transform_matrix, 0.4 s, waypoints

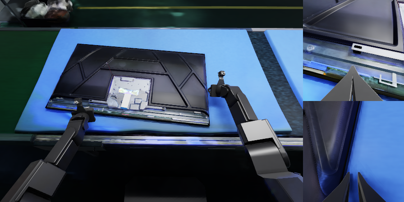R 634 -244 45, 57 22 -79, 10 -97 -20, 13. L 497 446 61, 81 8 -58, 11 -99 1, 0. Camera 141 98 806, 48 1 -88, 1 -100 0
right matrix: 0.818 0.104 0.566 0.634 -0.031 -0.974 0.223 -0.244 0.574 -0.200 -0.794 0.045; gripper: 0.013
left matrix: 0.579 0.113 0.808 0.497 0.077 -0.994 0.083 0.446 0.812 0.015 -0.584 0.061; gripper: 0.000

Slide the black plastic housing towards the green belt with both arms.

right matrix: 0.812 0.095 0.575 0.635 -0.043 -0.974 0.221 -0.249 0.582 -0.204 -0.787 0.046; gripper: 0.015
left matrix: 0.567 0.108 0.816 0.498 0.065 -0.994 0.086 0.449 0.821 0.004 -0.571 0.070
